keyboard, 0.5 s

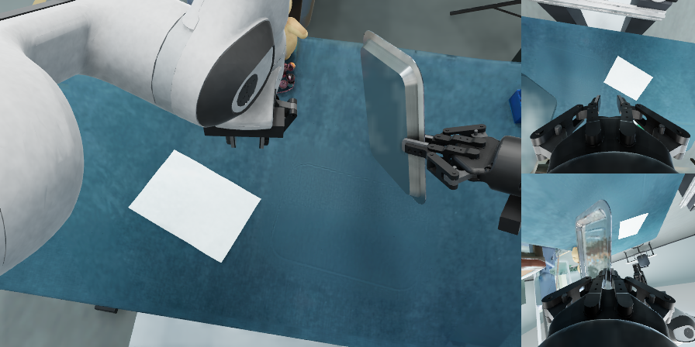R 231 609 329, -80 39 46, -58 -26 -77, 9. L -19 606 339, -1 100 -2, -100 -1 2, 34. Camera 852, 0 91 42, 100 0 0

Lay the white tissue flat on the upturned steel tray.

R> d6 r4 w3 k9 e3 j3 x9 L> a9 f53 s18 e9
